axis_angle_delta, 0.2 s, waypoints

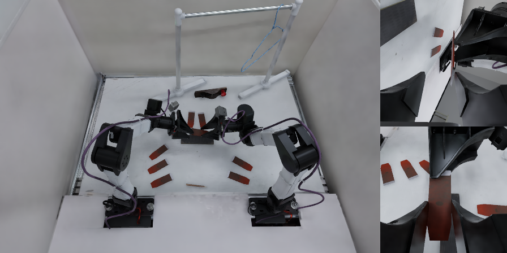R 299 -12 134, -2 100 -9, 100 2 1, 34. L 298 54 121, 4 -92 -39, 4 -39 92, 43. Camera -162 53 978, 50 -1 -87, -1 -100 0

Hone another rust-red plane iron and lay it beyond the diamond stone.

right rotation: -0.20 -0.56 -0.81 0.6; gripper: 0.0
left position: 1.0 -1.0 1.7; rotation: -0.33 -0.88 0.33 3.5; gripper: 2.3
